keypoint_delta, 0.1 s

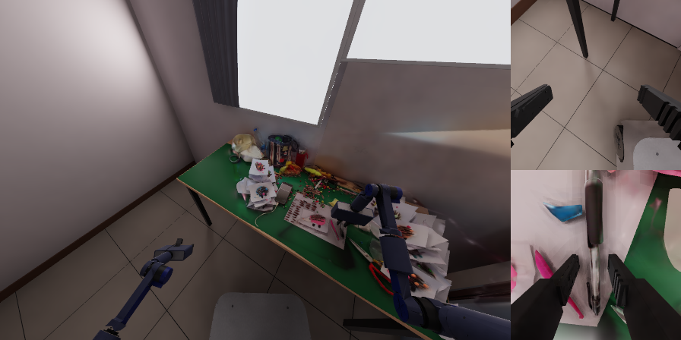R 438 732 349, 0 100 1, 95 0 -32, 28. L -431 884 297, 1 83 56, 100 0 -1, 82. Base. Camera 746, -2 69 72, 100 2 0

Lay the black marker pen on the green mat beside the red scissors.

R500500500509500497491500503 L500500500500500500500500500 B500500500
